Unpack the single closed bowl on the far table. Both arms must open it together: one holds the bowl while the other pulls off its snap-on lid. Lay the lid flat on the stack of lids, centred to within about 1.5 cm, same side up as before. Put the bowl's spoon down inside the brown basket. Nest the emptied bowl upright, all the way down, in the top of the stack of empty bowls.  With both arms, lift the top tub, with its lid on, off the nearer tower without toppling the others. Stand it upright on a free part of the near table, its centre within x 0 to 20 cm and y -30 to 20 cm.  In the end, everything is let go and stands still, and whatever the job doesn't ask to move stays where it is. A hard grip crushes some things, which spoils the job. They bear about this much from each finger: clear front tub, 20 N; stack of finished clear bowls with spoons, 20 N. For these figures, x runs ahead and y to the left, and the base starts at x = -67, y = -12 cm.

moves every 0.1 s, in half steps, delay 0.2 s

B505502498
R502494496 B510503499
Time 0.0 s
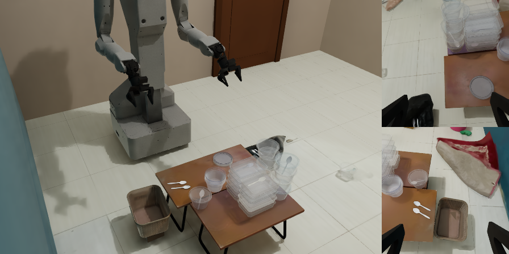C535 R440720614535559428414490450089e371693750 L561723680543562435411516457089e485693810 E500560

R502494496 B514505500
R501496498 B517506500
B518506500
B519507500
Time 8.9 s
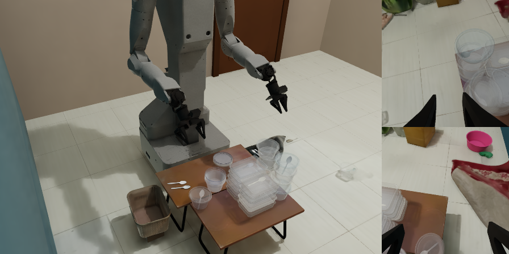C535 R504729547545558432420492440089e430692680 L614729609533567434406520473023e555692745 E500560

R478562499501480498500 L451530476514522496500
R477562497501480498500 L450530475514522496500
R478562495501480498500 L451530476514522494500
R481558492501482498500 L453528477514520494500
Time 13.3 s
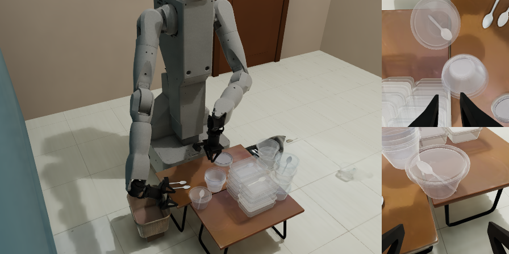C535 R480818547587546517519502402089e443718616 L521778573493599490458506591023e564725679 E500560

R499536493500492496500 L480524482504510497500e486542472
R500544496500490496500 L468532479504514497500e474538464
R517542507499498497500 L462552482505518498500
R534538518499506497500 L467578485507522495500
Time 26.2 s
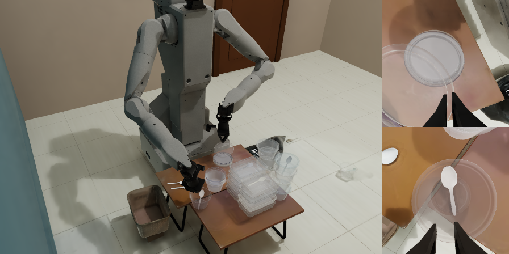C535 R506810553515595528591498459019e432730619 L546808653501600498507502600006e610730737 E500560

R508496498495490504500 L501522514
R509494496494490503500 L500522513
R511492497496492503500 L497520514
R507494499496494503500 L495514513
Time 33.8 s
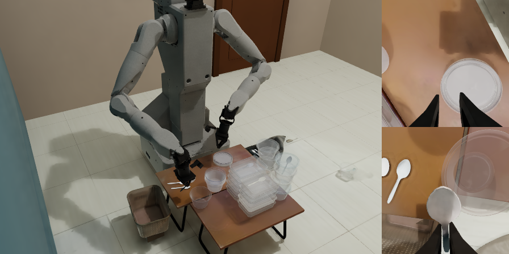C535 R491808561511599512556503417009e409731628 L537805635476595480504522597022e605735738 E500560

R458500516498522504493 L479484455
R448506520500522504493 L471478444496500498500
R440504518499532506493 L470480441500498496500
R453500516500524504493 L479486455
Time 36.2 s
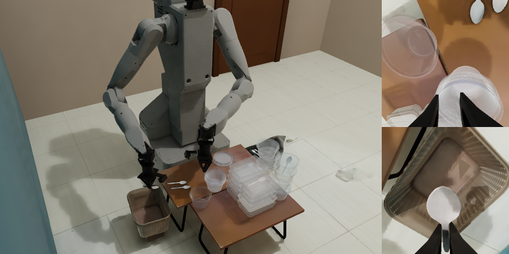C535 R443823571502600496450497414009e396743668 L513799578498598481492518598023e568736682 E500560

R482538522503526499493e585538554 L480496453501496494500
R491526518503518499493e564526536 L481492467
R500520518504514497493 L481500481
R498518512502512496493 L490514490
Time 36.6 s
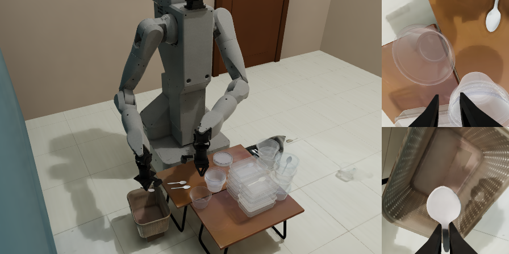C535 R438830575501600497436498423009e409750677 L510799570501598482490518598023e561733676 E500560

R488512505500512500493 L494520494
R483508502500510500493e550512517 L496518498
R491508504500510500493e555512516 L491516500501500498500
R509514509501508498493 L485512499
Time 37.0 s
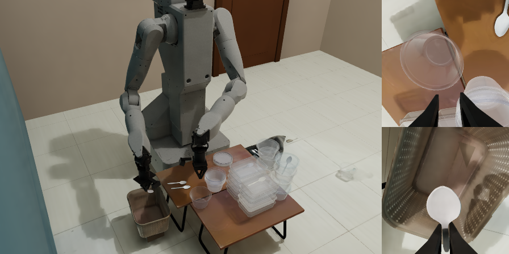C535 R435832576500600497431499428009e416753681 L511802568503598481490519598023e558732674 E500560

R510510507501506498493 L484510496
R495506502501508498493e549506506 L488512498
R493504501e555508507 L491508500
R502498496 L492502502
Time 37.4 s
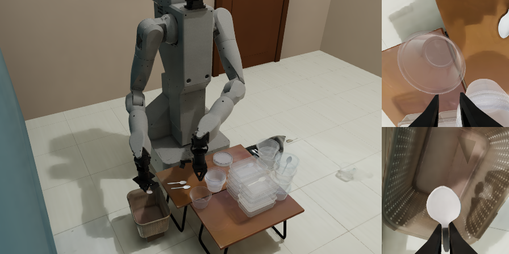C535 R435835578501600499427500431009e423755683 L510804567503598481490519598023e556732673 E500560

R521500502 L490498502
R508498502 L490496502
R501496498 L490496502
R499496497 L490498502
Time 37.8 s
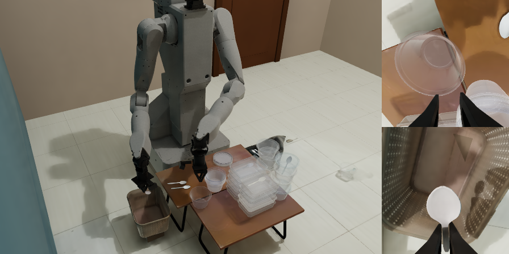C535 R435836578502600498426500432009e428756684 L510805567503598482490519598023e556733673 E500560

R499496497 L493498501
R498496499 L496498500
R500496500
hold
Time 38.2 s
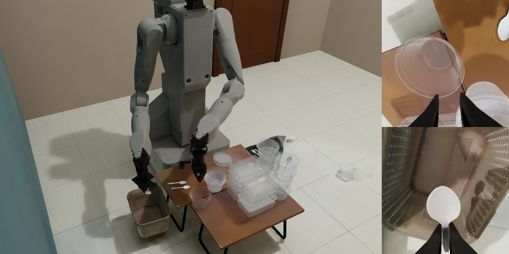C535 R435835577502600498426500432009e428756684 L509805568503598482490519598023e555733673 E500560

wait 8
R500528500 L501516507
R498556499 L500536516
R505552503 L499536520
R514552503e560502484 L498532517
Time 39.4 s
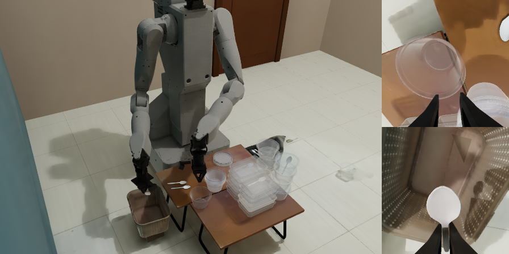C535 R433841577500600497426498432009e431756682 L509808568503598480490520598023e555733674 E500560

R508560498e566500478 L500526509
R515572497 L500528509
R525546504 L496516507
R513542500 L494510503
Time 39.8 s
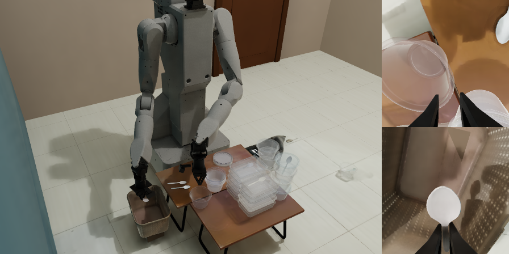C535 R433853577501600498426499432009e439756679 L510815570503598481490519598023e553735676 E500560

R506554494 L494508499
R504572497 L493510496
R508542498 L495506497
R506538497 L494506499
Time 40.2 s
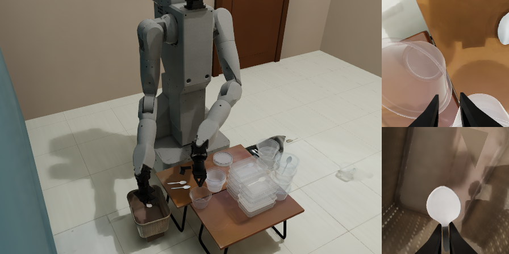C535 R435865579501600498426500432009e443756673 L510818571503598481491519598023e552736676 E500560

R502552492 L496508495e498490492
R502560496 L496510495e498490490
R505548496 L499504497
R504536493 L499492493
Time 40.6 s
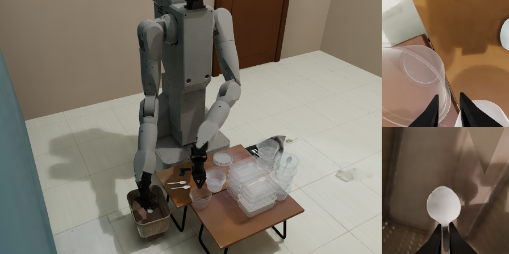C535 R435876579502600499427501432009e445754665 L509822572503598482490518598023e550735676 E500560

R499530488 L497490494499498502484
R498528490 L497490494499498502484
R501514494 L496476495499500502492
R502500492 L496460498
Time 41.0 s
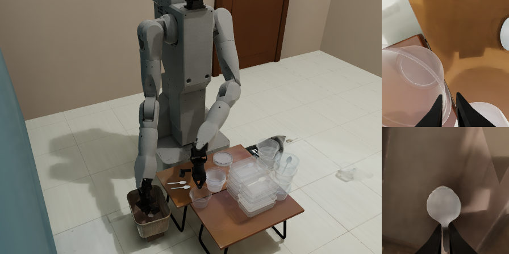C535 R435884579502600499427500432009e446752656 L510822571503598482490518598008e551735675 E500560

R501468494499500502518 L499454497
R498466499499500502518 L509470496
R492450498496500503515 L513476498e525488495
R497452514 L511476501e525488495
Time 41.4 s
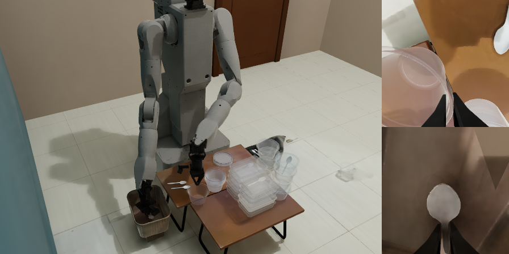C535 R435879574502600497426499433023e446752656 L507815570501598481491519598008e553734675 E500560

R503440515 L511464501
R502432510 L512456495
R497426505 L510456498
R495452504 L510472498
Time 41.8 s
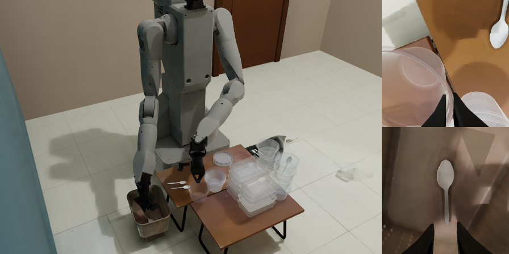C535 R435868576502600498426500433025e444755667 L507810571501598482491518598008e557733675 E500560

R495432504 L512458504
R500404509 L510440510
R498380504 L514426512
R495382502 L519426508
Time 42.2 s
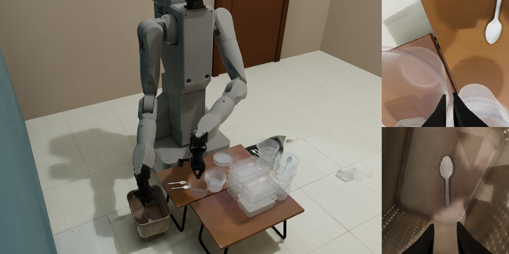C535 R436853577503600498426501433025e441756676 L507802574501598483491517598008e562732675 E500560

R504402502496494498500 L520438513
R505416498493490496500e499498527 L523452517499502497500e529500518
R511426501494488494500e515498524 L525462522e525506522
R518454505498494495500 L514478516
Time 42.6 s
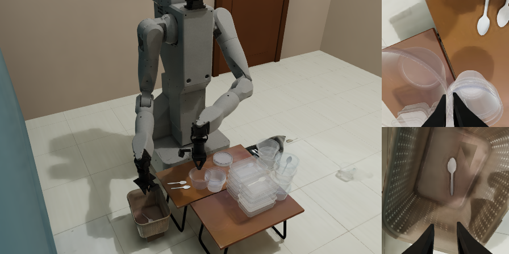C535 R437833576504600496429500430025e436757684 L510790575502598481491519598008e569731676 E500560

R535460507496488491500 L515488528500504500500
R537450506493482487500e509498521 L525484534500506500500
R539444507491480486500e508498523 L532482537
R549448506491478484500 L542490540501506498500e538510543
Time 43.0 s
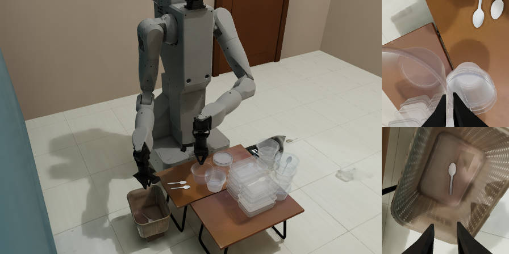C535 R442823577511599493435502424025e437757687 L512785580501598481494519598008e573732680 E500560

R550448504489474483500 L543494548500508500500e538514552
R537464506493482487500 L529500543
R538462505493482487500 L532506546503506499500
R547454505491476484500e471494507 L536502547501508498500
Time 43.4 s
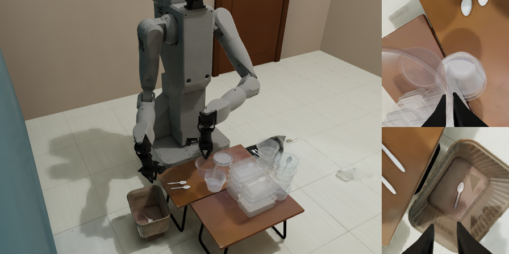C535 R451814577523597489447503415025e437757691 L519784588500598480498520598008e581733687 E500560

R538462505493480487500e467494507 L525496538500508500500
R528464503493482492500 L534504538501506498500
R523460499492482489500 L532504537503506499500
R535460503491482486500 L529502538502506501500
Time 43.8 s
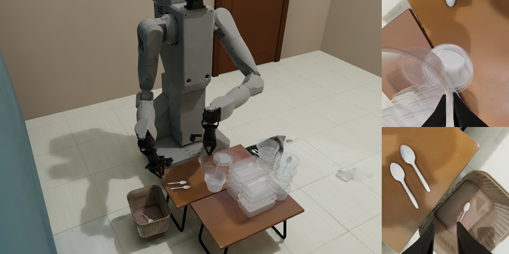C535 R460807578534594490460504408025e434757692 L524784594500598480503520598008e587734693 E500560

R520476501495490493500e475494500 L522502523
R516482504496492495500e470494500 L513512514
R512482504496490495500 L510516503
R512480502496490495500 L504516502
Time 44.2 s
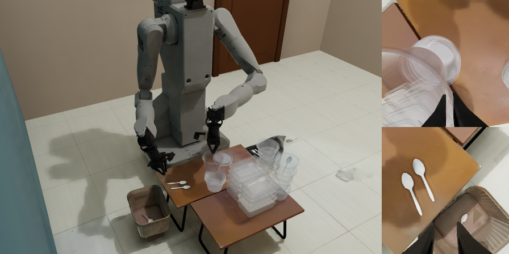C535 R466802578542590489470503405025e432756692 L528786600499598481506519598008e591734698 E500560

R515480501497492494500 L505514503
R513482500497494496500 L505510503
R513484500497494496500e476494494 L505510503
R512486499497494496500e470492493 L505510503
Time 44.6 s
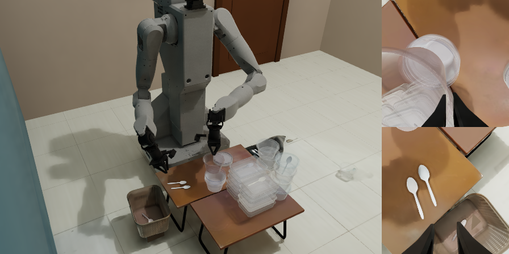C535 R468798579546588489475501403025e429756691 L529789600499598481506519598008e591735699 E500560

R504486500497494496500 L504510502
R504490502498496499500 L504506502
R504492502 L504502502
R502496501
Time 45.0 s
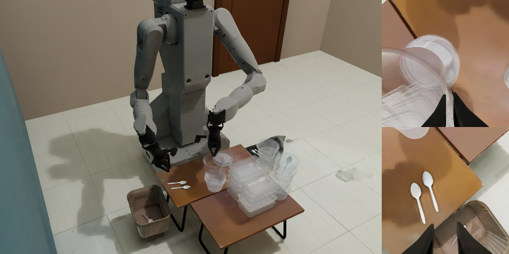C535 R470797579548587490478501402025e427756691 L529791600499598481506519598008e591735700 E500560

hold
hold
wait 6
R511492501500496496540 L504516500
R521486500501494494540 L508534502
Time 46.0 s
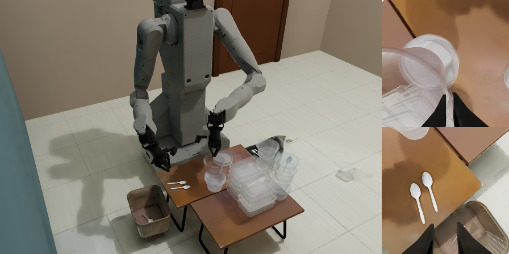C535 R470796578548587490478500402025e427756691 L529791600499598481506519598008e591736700 E500560

R536478496500492491540 L507550504
R546472490499490488533 L502552505
R554466488499490486522e491496470 L499550502
R558466488499490486509e487494468 L495548502
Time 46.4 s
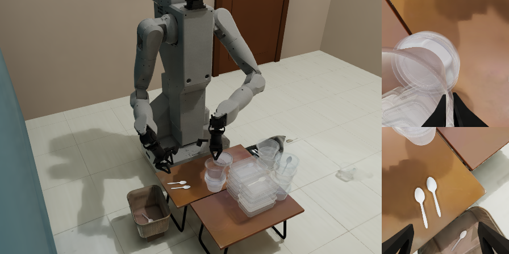C535 R475794579553585493484502401082e427756689 L533800600500598481506519598008e589737702 E500560

R551468489499488488500 L490536502
R549466485499490488500 L492524502
R556462484499488486500 L493516501
R560464489500488484500e499494463 L494514499
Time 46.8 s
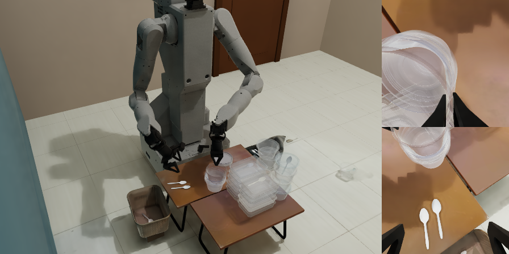C535 R486789578561580497492503400089e426755684 L533808600499598481506519598008e587739703 E500560

R559466491500488484500e493492462 L496508500
R551468489499488488500 L496500500
R546466481499490488500 L494496499500502500509
R556462484499488486500 L494496499500502500509
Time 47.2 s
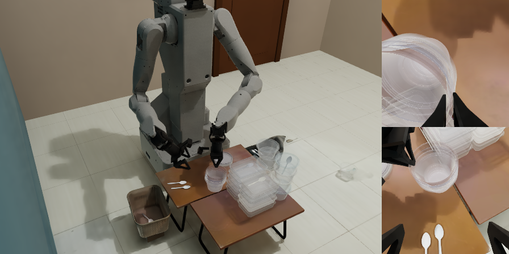C535 R499783577569572504502504400089e428755677 L533810600499598481506519598008e586739703 E500560

R560464489499488486500e505492462 L495466504500502500540
R558468493499490486500e497490462 L494438511500500500540
R532480495499494493500 L499444506498500499540
R521480486498496495500 L522448510496498503540
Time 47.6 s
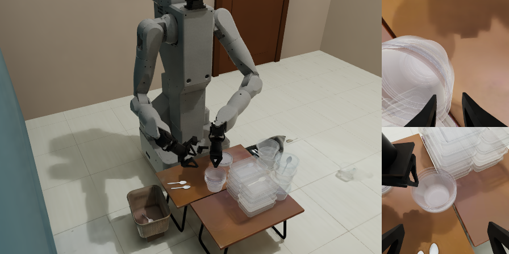C535 R510778578575565511511504401089e430755672 L530806602498598482507518598047e588739704 E500560

R532480490499494493500 L536446522499496506531
R540478494500494491500e503492472 L538446527501496507515
R542478497500492491500e499490472 L550464529502494510500
R538482497499492493500 L557478537501492514500
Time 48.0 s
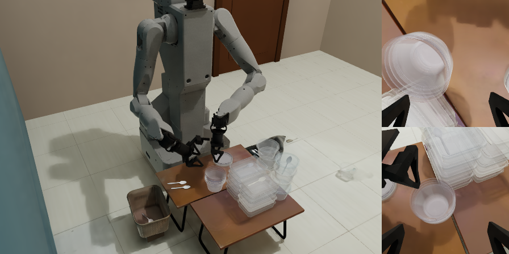C535 R515776576577562512514503401089e431754668 L535794604495598480505520598088e594737708 E500560

R531482489499496493500 L568486547502490517500
R526482493500498496500 L553494537502492510500
R529484497500496496500e502492483 L547492534502494510500
R537488504501494494500e503492481 L547486536501494514500
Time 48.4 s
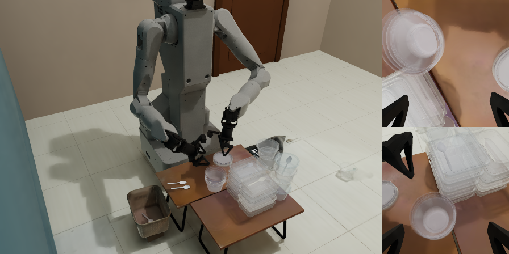C535 R520774575579560515517502402089e432754665 L547791610486597481496519598088e601735718 E500560

R540488501499494493500 L557480542501492519500
R523486494 L555492534502494510500
R526486494500498496500 L554494535502494510500
R534486500501496494500 L548486537501494514500
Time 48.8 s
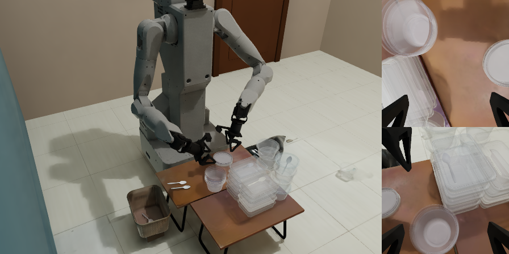C535 R527773577580557519522502402089e434753663 L556788616477595480490518598088e607733728 E500560

R543486500502496492500e514494482 L557480542501492519500
R536486505501496494500e506494485 L553492533502494510500
R529490502499496497500 L550494533502494510500
R530492500500496496500 L548488537501492514500
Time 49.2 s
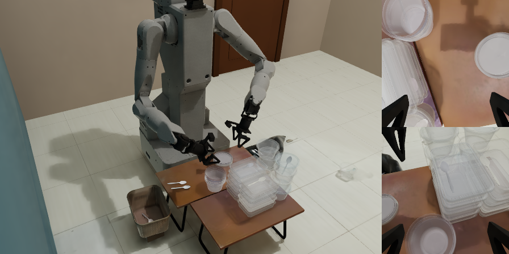C535 R534772579582553522525502403089e436753660 L566785622468592478483517597088e611729738 E500560

R538490500501496494500 L557482542501492519500
R530488500 L552490534502494508500
R535488507500498496500 L550492534502494508500
R537492506500496496500 L549488535501492514500
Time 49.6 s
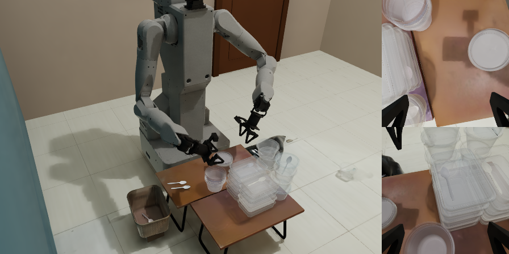C535 R538772578582552523527502404089e439753659 L575782628459588477477515596088e615725747 E500560

R542494506500496496500 L559484543501492519500
R532492504 L555492534502494510500
R532490504500498496500 L552494534503492511500
R536494505 L549488535501492514500
